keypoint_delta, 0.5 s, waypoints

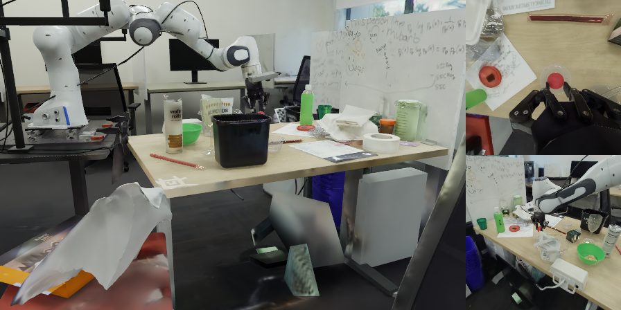R 119 284 1694, 18 98 -9, -89 12 -45, 39. Camera 382, 0 27 96, 100 0 0

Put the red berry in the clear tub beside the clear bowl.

R503502496468503482537494517
